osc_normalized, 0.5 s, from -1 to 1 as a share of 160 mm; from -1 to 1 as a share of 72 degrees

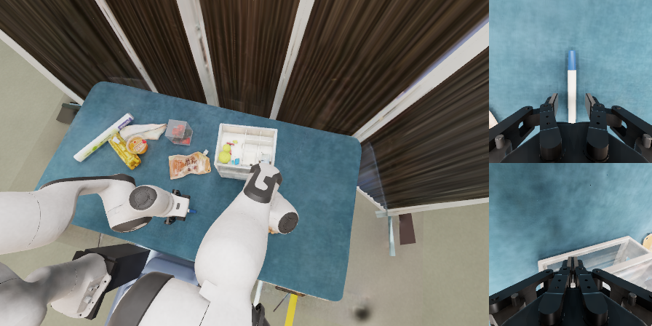R 508 -304 59, 42 36 -84, -12 93 34, 1. L 328 -10 37, -1 0 -100, -99 -11 1, 40. Camera 330 -305 956, 28 8 -96, 26 -97 0

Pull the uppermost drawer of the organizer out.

[-0.217, 0.039, 0.252, -0.081, 0.104, 0.033, 0.02, 0.007, 0.190, 0.515, 0.001, -0.002, 0.000, -0.28]
